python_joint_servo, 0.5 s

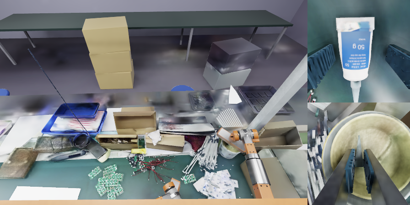R joints 113 -80 -87 -70 -12 72 42, 510 -479 110, 35 -35 -87, -71 -70 0, 11. L joints -85 -117 152 -57 12 75 50, 198 -91 20, -6 -11 -99, -89 45 0, 71. Torso joints 359. Base. Camera 60 -1 954, 69 0 -73, 0 -100 0
right.servo_j([1.976, -1.402, -1.523, -1.230, -0.203, 1.253, 0.737])
right.gripper.move(0.011)
left.servo_j([-1.478, -2.043, 2.651, -0.995, 0.205, 1.308, 0.881])
left.gripper.move(0.071)
torso.move(0.359)
base.move(0.000, 0.000, 0.000)

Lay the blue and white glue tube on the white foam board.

right.servo_j([1.982, -1.399, -1.523, -1.204, -0.202, 1.231, 0.740])
right.gripper.move(0.026)
left.servo_j([-1.469, -2.064, 2.602, -0.969, 0.252, 1.283, 0.904])
left.gripper.move(0.006)
